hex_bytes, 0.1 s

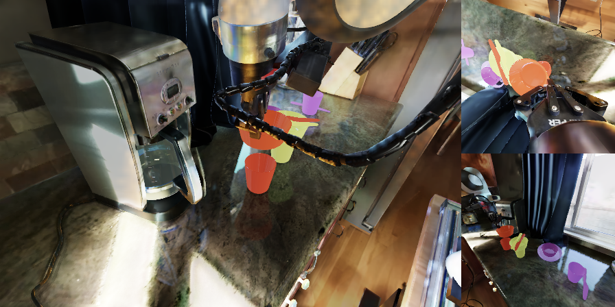R 51 234 384, 11 96 24, -39 27 -88, 2. Camera 426, 0 60 80, 100 0 0

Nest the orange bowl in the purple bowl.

7D673C7CD7FE8087F4FF6
